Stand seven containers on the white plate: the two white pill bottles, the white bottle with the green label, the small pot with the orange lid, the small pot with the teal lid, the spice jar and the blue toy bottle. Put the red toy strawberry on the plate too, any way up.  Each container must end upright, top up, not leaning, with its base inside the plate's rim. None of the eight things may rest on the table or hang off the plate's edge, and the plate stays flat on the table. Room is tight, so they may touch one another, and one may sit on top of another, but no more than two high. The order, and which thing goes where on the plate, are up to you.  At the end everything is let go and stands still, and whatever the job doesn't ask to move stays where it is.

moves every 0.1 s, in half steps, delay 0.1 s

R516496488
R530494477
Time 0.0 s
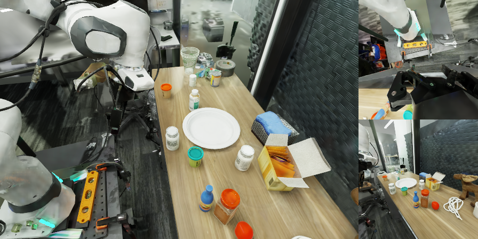C544 R450615353471594480491518598082e375504310

R554488458502506499500
R575484446502510499500
R577484449502510499500
R581482449502514499500
R583482448503516498500
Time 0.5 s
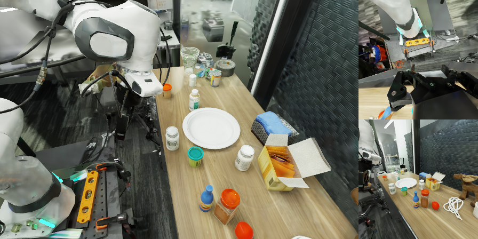C544 R458613345470594483497517599082e377504310

R588482444502520496500
R573484454502514496500
R574484453501516497500
R575484450501516497500
R585482444501518497500
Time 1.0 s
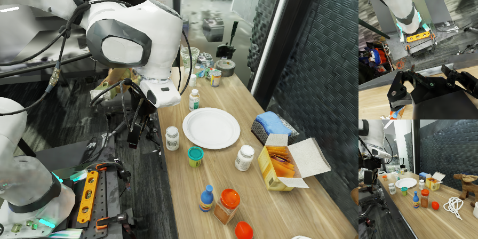C544 R470610337470595489510515598082e383502311

R572486452501516497500
R575486450501516497500
R578486448501518497500
R586482441501520497500
R573484451501516497500
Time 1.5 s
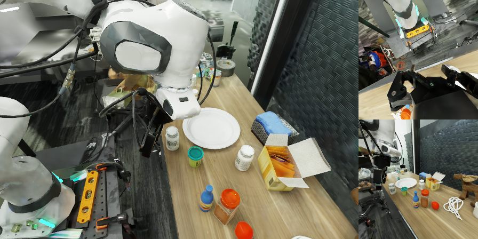C544 R482608328471596495522512597082e390502312

R577484449501518497500
R578484448501518497500
R586482441501520497500
R572486449500518500500
R574486448500520500492
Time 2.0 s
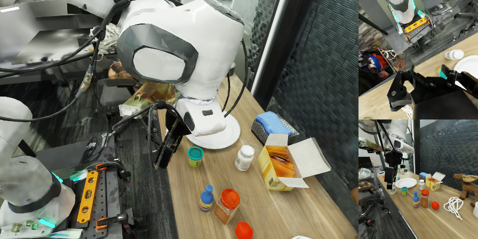C544 R494605319473596500534509594082e398502311

R574486448500520500492
R581482444502524499495
R566482455503520501500
R569482456503522501500
R572480457504522502500
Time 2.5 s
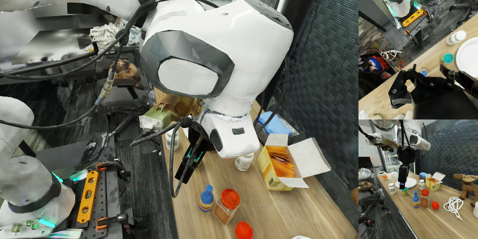C544 R507603309476597503544508589074e408503310

R579478452505526501500
R565482461505522501500
R567484460507522503500
R570484458507524503500
R579482452505526501500
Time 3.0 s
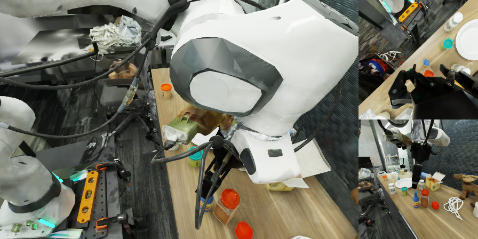C544 R518601300479597508555506583074e417505308

R567484460505520501500
R568496459507522503500
R570508458508524502500
R579516452507526500500
R563514462505520501500
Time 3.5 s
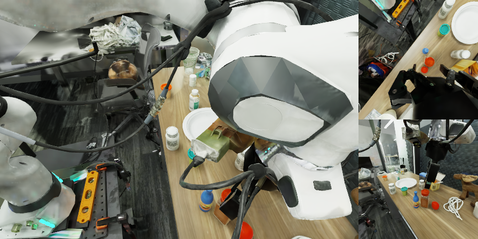C544 R530601291482597512565503576074e427508306

R554534470505518501500
R548550478505516501500
R544560480504516500500
R541558482504516500500
R534552487503512498500
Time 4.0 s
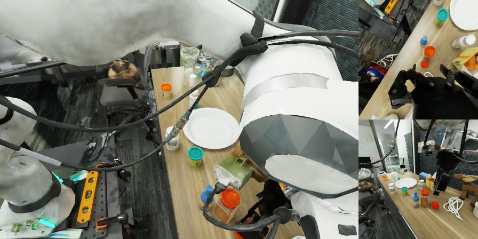C544 R538609285482597516572502569074e436513303

R525542492503508498500
R520532495502506499500
R517526497
R515520498
R513514499
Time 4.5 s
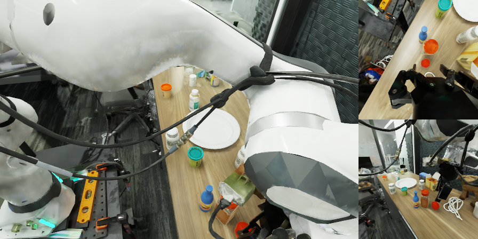C544 R540618284482597517574502567074e441516302

R513514499
R512514500
R510516501
R510516501
R508512502
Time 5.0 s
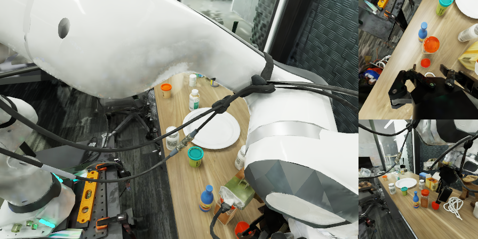C544 R541621284482597517574502567074e442517302

R507506500
R505502501
R505500501
R505500501
R505500501
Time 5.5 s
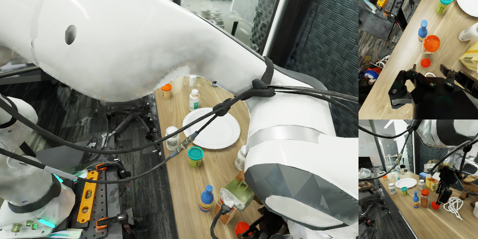C544 R541622284482597517574502567074e443518302

R504500500
hold
hold
hold
hold
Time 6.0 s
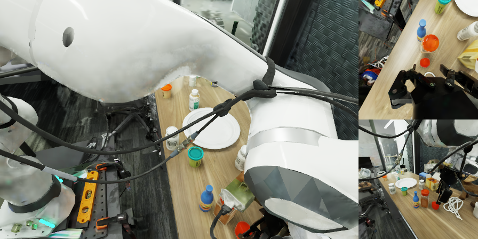C544 R542622284483597518575501566074e443518302

hold
R497522499
R496544498
R493564500
R492574502
R491566505
R491552508
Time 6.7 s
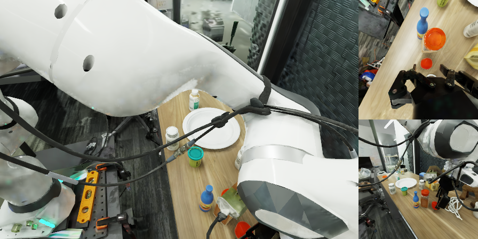C544 R541631283483597518576501565074e445519302

R494528509
R496510509
R498498508
R498496508
R498496508501496497460
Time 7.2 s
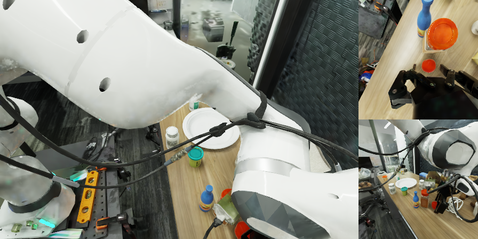C544 R540636283483597518576501565074e447521301

R497498507501498497460
R495498503502498499460
R494498501500500500460
R494496501500500500460
R494496501500500500460
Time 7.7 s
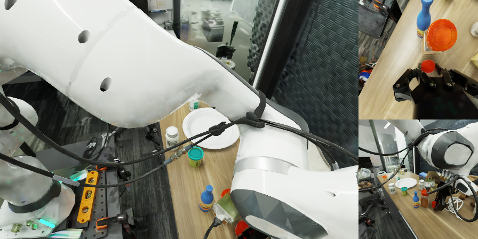C544 R541637284484597518575500566043e447521302

R496476500500500500460
R496458500500500500460
R497424499500498500460
R493398500501496502490
R491368501499490503490
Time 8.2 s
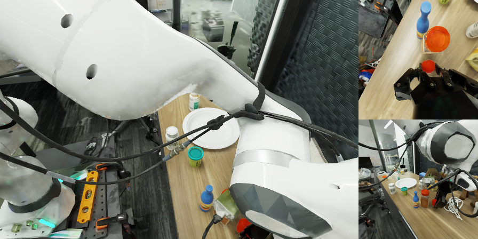C544 R541631285485597518575499566040e444518302

R493348500498488504490
R493348519496484505490
R491356538496484505490
R490404560494484506490
R488448573492486507490
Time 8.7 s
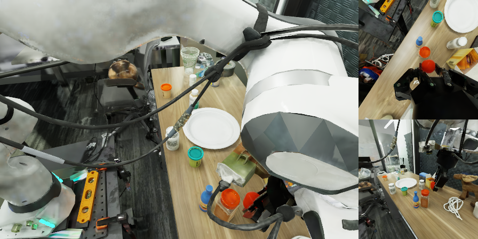C544 R540604290486597520570496571040e436513304

R487480578492490507490
R487498552492494510490
R483512550491496508490
R482520551492496507490
R480524564491496505490
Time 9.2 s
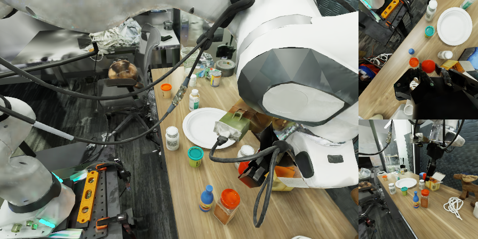C544 R539600306483597519564496577040e433511307

R485520549490498503490
R488520554492496502490
R488522557491496501490
R488526566491496501490
R491522550491498501490
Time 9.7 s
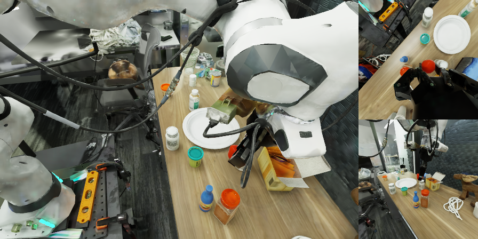C544 R536604320481596518560497580040e432511310

R493524554491496501490
R492524556491496501490
R493528565491496501490
R495522550493498500490
R497524553493498500490
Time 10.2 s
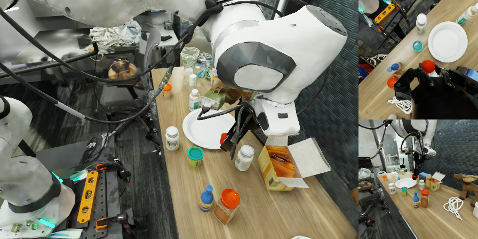C544 R534608334480596517556497583040e432510313

R496528556493496500490
R496532568493496500490
R500528554493498500490
R502530557493496500490
R504534561493496500490
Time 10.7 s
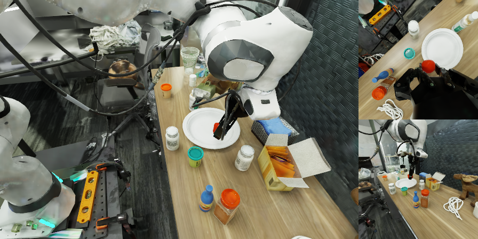C544 R531612347479597516552497585040e432511316

R505538570493496500490
R507532554491498501490
R506536557492498502490
R509538558493498500490
R510538559493498500490
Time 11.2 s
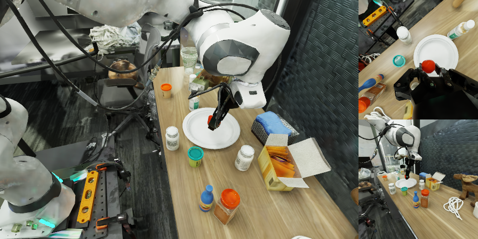C544 R529617361479597515549497587040e434512320

R513536556493500500490
R514534546493500500490
R516532535493502500490
R520528525493502500490
R521526520493504500490
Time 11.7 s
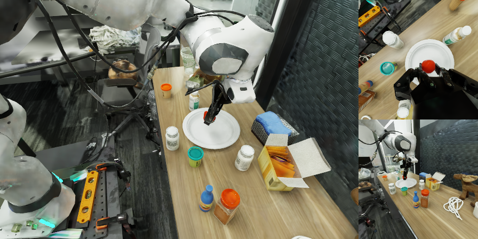C544 R527622371478597514547497588040e436514323

R521522515493504500490
R523518512493502500490
R523518507493502500490
R523520507493502500490
R523524507493504500490
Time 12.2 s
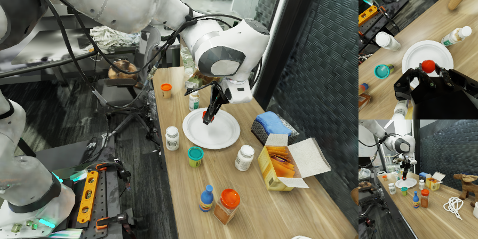C544 R527625374478597514547497588040e438515324

R522524505493504500490
R523520503493502500490
R522514501493502500490
R522510498493502500490
R522508498493502500490
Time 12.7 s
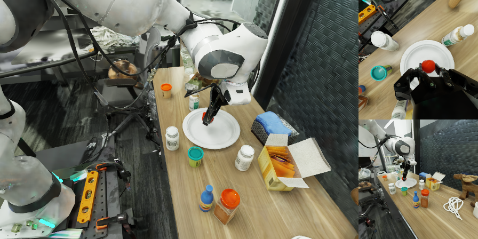C544 R527627375478597514547498588040e439515324

R522506498493502500490
R519506500
R512506500
R504504500
hold
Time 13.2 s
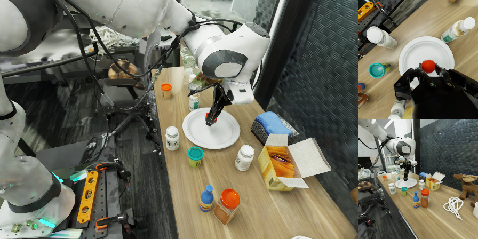C544 R530628375479597512548500588040e441517325

R495496499
R495494499
R495494499
R495496499
R495498499
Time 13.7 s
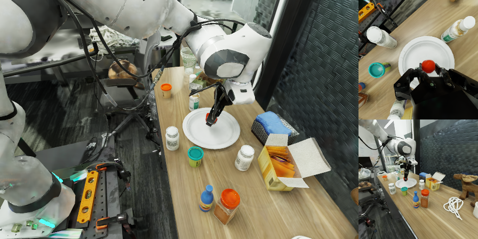C544 R530628375478597511548501588040e442517325

R496498498
R496498498
R496498498
R496498498
R496498498
R496498498
R496498498
R496500498
R496500498
R496502498
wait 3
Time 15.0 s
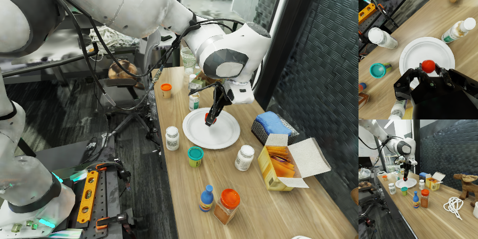C544 R529628375478597511548501588040e441517325

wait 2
R504512500
R504524500
R506532499
R509538499
R512540500
R514542501
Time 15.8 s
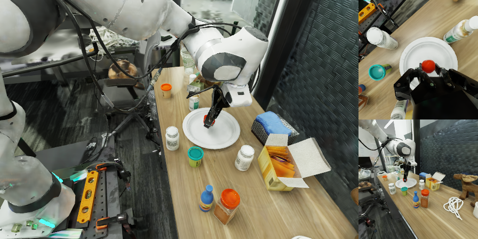C544 R528630375478597511548501588040e441517325

R514532501
R514524501
R514516501
R514512501
R514514501501500497519
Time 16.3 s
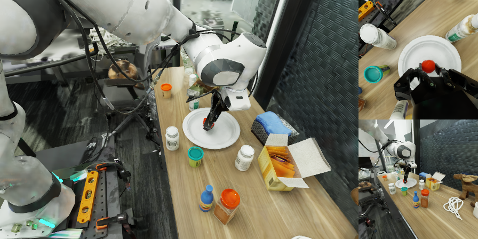C544 R528634374478597511548501587040e442518325

R513516502502498499518
R510514501502498499518
R507508500502498499512
R505482501
R504460502
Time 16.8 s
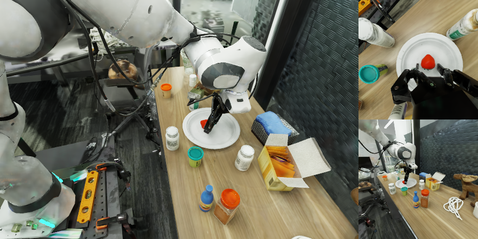C544 R529636374479597511548501588058e443519326

R502424496500492496500
R497392490497484490500
R477376458493474485500
R459372432490466480500
R443412413490466480522
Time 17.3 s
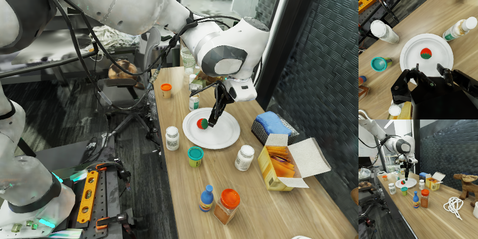C544 R532623372485598509541498591058e438515324

R432452399491468482522
R430486395492470484519
R444502419494478487510
R447514424496482489500
R451518427496484489500
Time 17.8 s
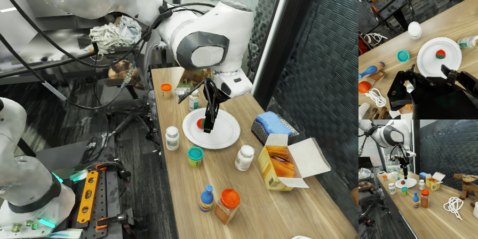C544 R524616357494600502524499597080e422506319

R453520426496484489500
R457516433497486490500
R462510441498490492500
R468504451500494496500
R473502460
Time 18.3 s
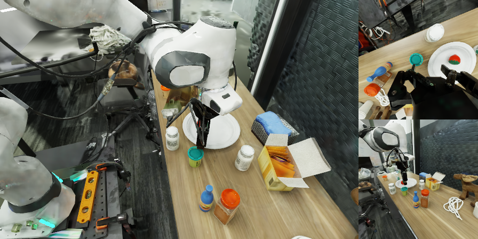C544 R518621345498600500517500599079e415504316

R478500467
R481498472
R485496479
R487496482
R487496482
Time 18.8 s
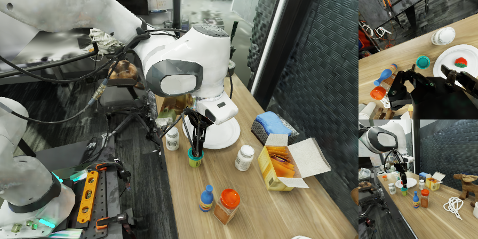C544 R515622340498600500516500599079e412503315

R486498480
R489496481
R491494485
R492492491
R494492494
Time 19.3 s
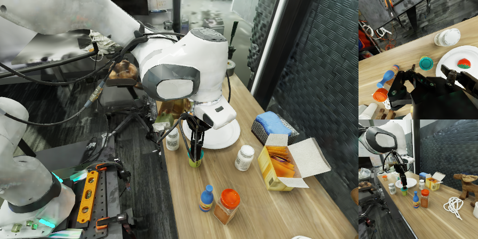C544 R514623337498600500516500599079e411503314

R495492496
R495492496
R495492496
R496494498
R497496499
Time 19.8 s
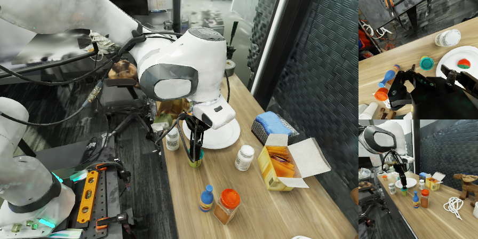C544 R513622337499600500515500599079e409503314

hold
hold
hold
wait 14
R504518502
R507536503
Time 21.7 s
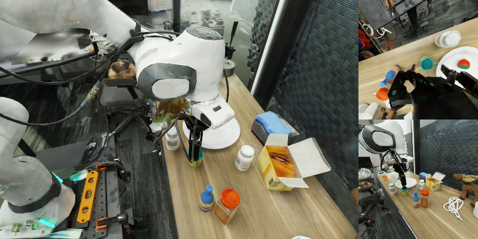C544 R513622337500600500515500599079e409503314

R504544502
R501548502
R498534501
R497518499
R497504499
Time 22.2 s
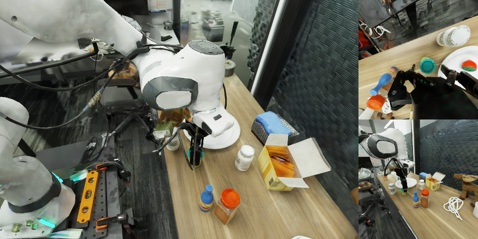C544 R514629337499600500515500599079e413504315

R496498498
R496498498499500498460
R496500498499500498460
R496500498499500498460
R495500499499500498460
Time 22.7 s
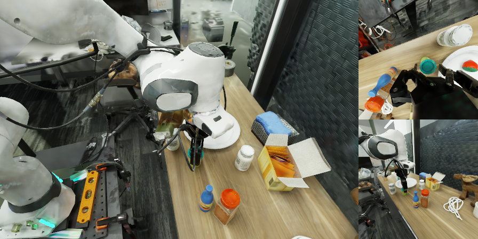C544 R514630337500600500515500599063e414504315

R496498498500500500460
R496498498500500500460
R497492499500500500460
R496486500500500500460
R497474502500492500490
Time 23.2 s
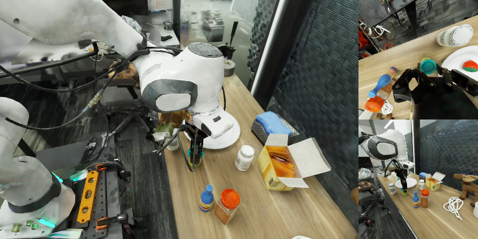C544 R514630337500600500515500599051e414504315

R497464502498482501490
R497456507498468501490
R497450511499460503490
R501448518499454503490
R504448526499452503490
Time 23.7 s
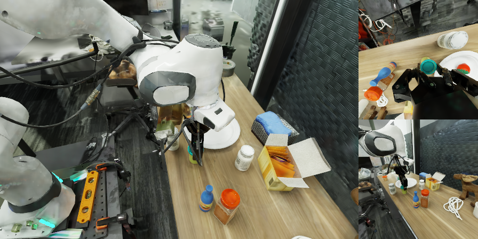C544 R514625338501600500500500600051e411503314

R507454535499450503490
R507460543499450505490
R508470549499450505490
R511476549499450505490
R512482551500450504490
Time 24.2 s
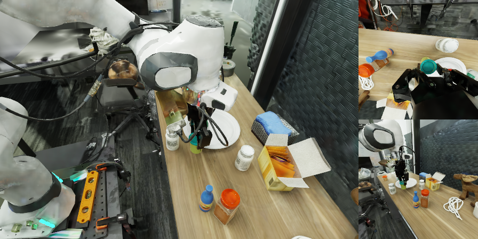C544 R515618344502600500470501595051e409503315

R515488552500450504490
R518494552499450505490
R519498554499448505490
R521502555499448505490
R520504553499450505490
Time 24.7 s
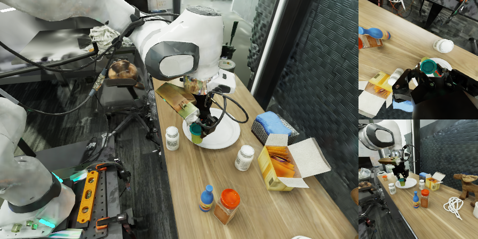C544 R516617352503600500441501581051e410503316

R519504540499464505490
R516506535499472505490
R516508530499478505490
R515508528499480505490
R514508527499484505490
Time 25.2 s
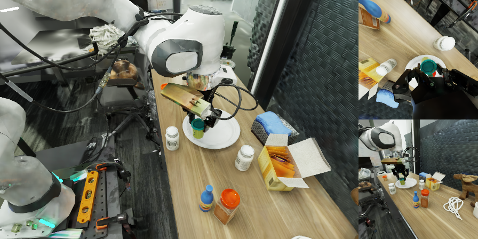C544 R517618358502600501426501567051e413504318

R514510524499490505490
R515512521499494505490
R514512520498496504490
R515510517
R514510515
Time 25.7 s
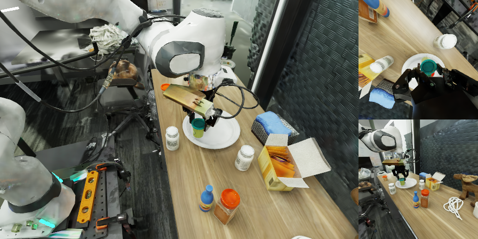C544 R517620360501600501423500564051e416505319

R514506512
R515504510
R515502510
R515500510
R514500508
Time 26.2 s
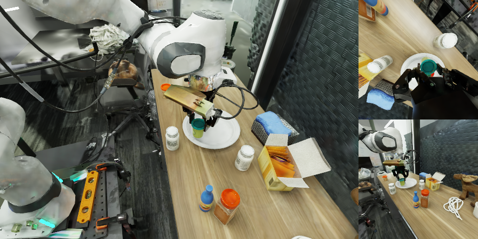C544 R518621361500600501422500563051e417505319

R509502504
R506502499
R501500495
R499498494
R495496496
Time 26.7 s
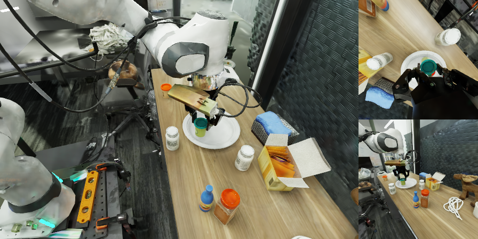C544 R520622362500600500422500562051e419506320

R495496499
R495498499
R496498498
R496498498
R496498498
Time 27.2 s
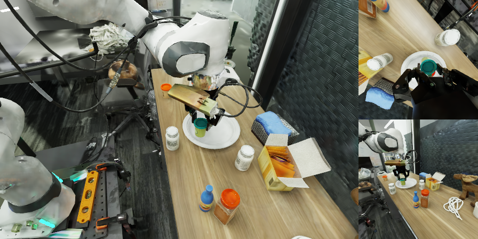C544 R520621362500600500422500563051e419506320

R497498499
R497498499
R497498499
R497498499
R497498499
R496498498
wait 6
